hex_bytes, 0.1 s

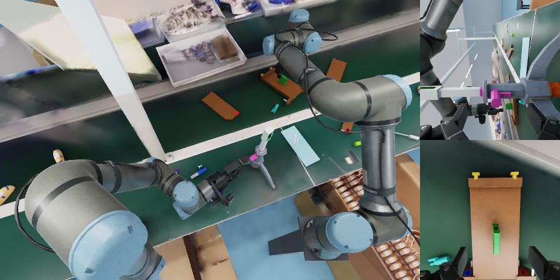R 375 929 875, 5 100 -6, 77 0 64, 87. L 128 860 349, 82 0 57, -1 100 1, 88. Camera 1008, -2 89 46, 100 2 0

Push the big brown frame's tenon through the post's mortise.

7FF7FF8428008008007A8800800800800800800011
